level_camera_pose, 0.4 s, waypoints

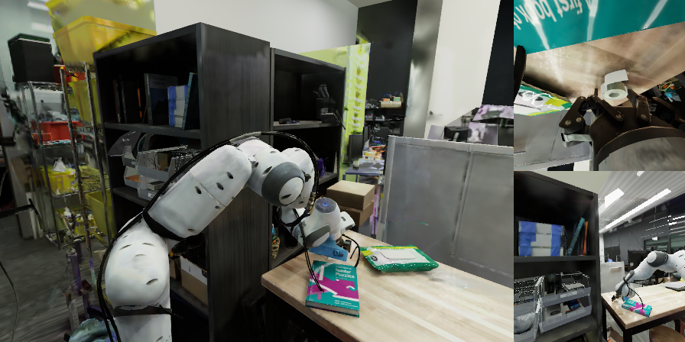R 326 584 1045, 29 79 54, -87 -1 48, 70. Camera 580, 0 23 97, 100 0 0
R581646511529579554413499548070

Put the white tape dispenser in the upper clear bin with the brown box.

R582646511530579554413499549014
